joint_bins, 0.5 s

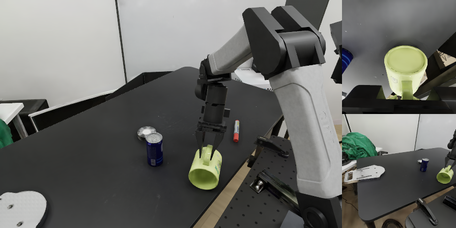R joints -29 131 91 -69 -14 34, 299 -92 106, -17 36 -92, -91 -42 0, 27. Camera 72 304 540, 56 -62 -55, -74 -67 0

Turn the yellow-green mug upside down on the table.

128 128 128 128 127 128 0
